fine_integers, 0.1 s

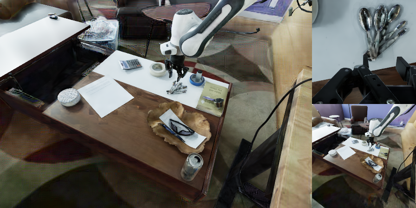R 646 -128 106, -1 0 -100, -100 2 1, 49. Camera 327 507 696, 37 -53 -76, -80 -60 3
64592,-12759,10606,21908,-22418,-67,4860

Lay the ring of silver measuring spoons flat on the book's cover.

65190,-12800,5110,22101,-22279,-27,4642
